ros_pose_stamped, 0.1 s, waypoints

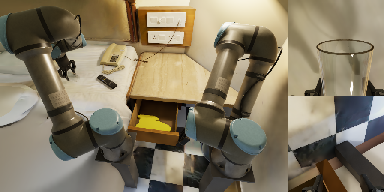R 178 -43 -140, -38 58 -72, -87 5 50, 60. L 474 721 87, -2 -5 -100, 95 -32 0, 60. Camera -338 3 851, 65 17 -74, 16 -98 -8
right_pose: {position: {x: 0.1777, y: -0.0434, z: -0.1398}, orientation: {x: -0.580, y: 0.725, z: 0.371, w: 0.034}}
right_gripper: {position: 0.0603}
left_pose: {position: {x: 0.4736, y: 0.7214, z: 0.0871}, orientation: {x: 0.813, y: 0.582, z: -0.022, w: 0.013}}
left_gripper: {position: 0.0604}

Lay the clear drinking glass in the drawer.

right_pose: {position: {x: 0.1782, y: -0.0430, z: -0.1403}, orientation: {x: -0.581, y: 0.724, z: 0.370, w: 0.033}}
right_gripper: {position: 0.0601}
left_pose: {position: {x: 0.4736, y: 0.7212, z: 0.1029}, orientation: {x: 0.813, y: 0.582, z: -0.021, w: 0.013}}
left_gripper: {position: 0.0206}
